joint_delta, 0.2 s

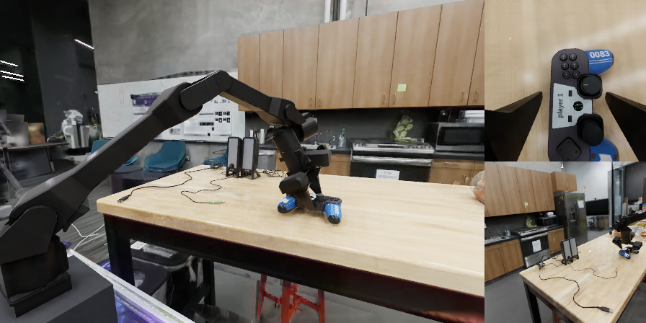R joints -20 144 125 -55 22 65, 495 -248 37, 12 -45 -89, -99 -6 -11, 82. Camera -75 -408 242, 82 55 -18, 56 -83 -1

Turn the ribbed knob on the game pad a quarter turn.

R499491511483505461499
